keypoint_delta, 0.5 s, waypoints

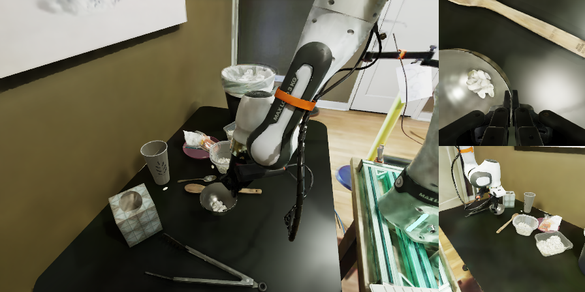R 35 551 474, -15 99 -7, 92 17 34, 5. Camera 645, -2 60 80, 100 3 0

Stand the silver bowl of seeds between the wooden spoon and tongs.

R503533502502501498493500495
